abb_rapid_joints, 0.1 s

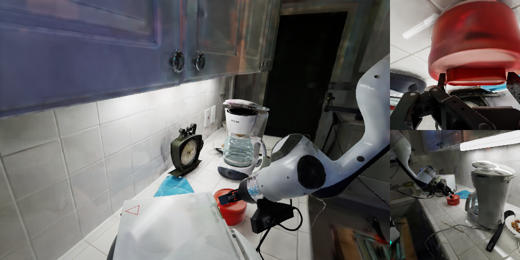R joints 8 -2 -2 -144 -87 149 122, 542 -3 73, 55 -44 -71, 62 79 -2, 74. Camera 435 564 523, 38 -86 -34, -91 -41 3
MoveAbsJ [7.6,-1.6,-1.8,-143.9,-87.4,149.4,121.8], vmax, fine, tool0;
g_MoveTo 74.0;

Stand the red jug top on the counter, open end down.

MoveAbsJ [7.1,-0.4,-1.7,-143.2,-89.9,150.4,124.3], vmax, fine, tool0;
g_MoveTo 33.9;
